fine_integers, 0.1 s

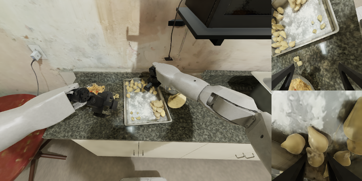R 741 -89 23, 10 -9 -99, 70 72 1, 40. L 486 206 158, 24 -41 -88, -90 25 -36, 88. Base. Head 0 50. Camera 163 62 691, 64 0 -77, -1 -100 -1
74067,-8868,2335,11323,27938,-621,4034,48578,20565,15773,17357,-24561,7562,8833,0,0,0,0,8745

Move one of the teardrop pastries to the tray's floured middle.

74097,-8838,2024,11331,27937,-617,4004,48578,20566,15772,17352,-24566,7570,8969,0,0,3,0,8774
